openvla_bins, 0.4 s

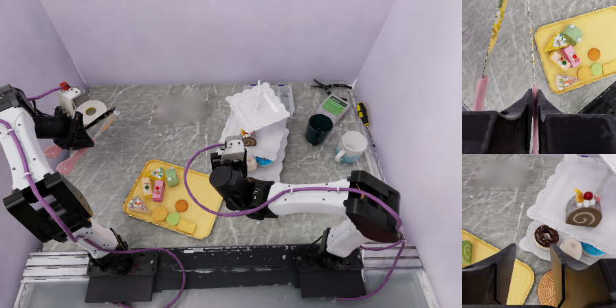R -14 11 882, -16 -70 69, 99 -14 8, 45. L -392 -35 819, 49 -3 87, 80 41 -44, 5. Camera 941, 2 -53 -85

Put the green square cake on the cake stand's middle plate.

52 154 146 128 118 101 129 128 128 128 128 128 128 0
